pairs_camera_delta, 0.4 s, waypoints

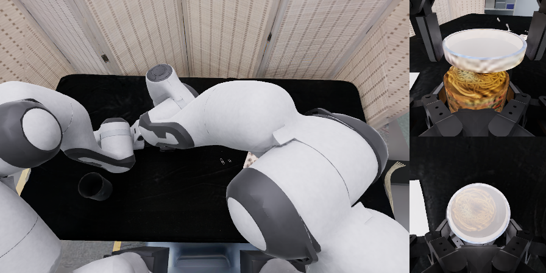R -112 -28 863, 1 42 91, 27 87 -41, 82. L -105 -11 927, 90 -10 42, 28 87 -40, 80. Camera 861, -1 -41 -91

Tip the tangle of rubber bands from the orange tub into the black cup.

R: position x=-6 y=-6 z=+6 rotation rx=+0.6 ry=-0.6 rz=-0.3 grip=-40 | L: position x=+2 y=-3 z=+0 rotation rx=+0.2 ry=+0.3 rz=+0.0 grip=-40
